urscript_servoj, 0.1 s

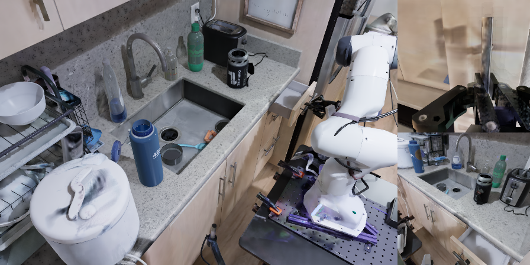R joints -71 48 -15 -113 102 108 -68, 253 -561 65, 91 -13 -40, 39 -7 92, 13. Camera 49 772 1095, 39 -58 -71, -83 -56 0
servoj([-1.2375, 0.8367, -0.2602, -1.9675, 1.7756, 1.8806, -1.1907])
rq_move(216)

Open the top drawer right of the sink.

servoj([-1.3274, 0.8315, -0.3396, -1.9932, 1.6731, 1.8004, -1.2111])
rq_move(255)
